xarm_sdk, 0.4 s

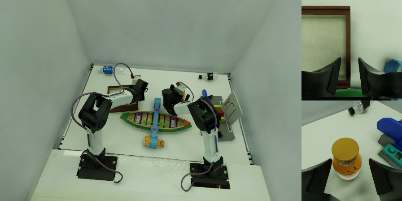R 469 -163 66, 80 -57 -20, -58 -81 0, 87. L 420 140 73, 70 13 -70, 19 -98 1, 40. Camera -195 21 944, 56 2 -83, 7 -100 2
right.set_servo_cartesian([469.1, -162.6, 66.4, 179.3, -78.3, -34.8])
right.set_gripper_position(839)
left.set_servo_cartesian([419.9, 139.5, 73.1, 179.4, -45.3, 11.5])
left.set_gripper_position(389)

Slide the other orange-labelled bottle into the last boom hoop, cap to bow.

right.set_servo_cartesian([472.4, -156.8, 65.1, 181.4, -78.2, -34.7])
right.set_gripper_position(847)
left.set_servo_cartesian([415.5, 142.4, 66.9, 180.3, -44.4, 10.6])
left.set_gripper_position(388)
